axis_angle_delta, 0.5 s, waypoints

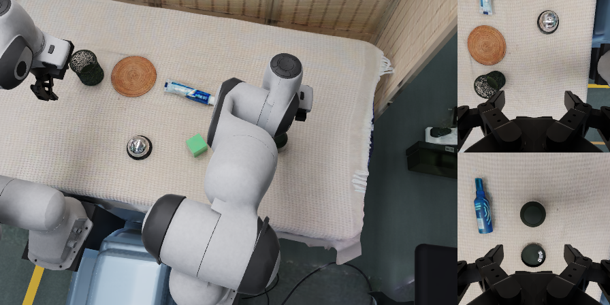R 400 -313 205, 0 0 -100, -100 -10 0, 85. L 332 261 320, -1 -1 -100, -100 -2 1, 85. Camera -52 -291 1353, 28 6 -96, 23 -97 0

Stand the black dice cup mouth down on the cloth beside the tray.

right position: 0.0 0.0 -0.2; rotation: -0.52 -0.44 -0.73 0.3
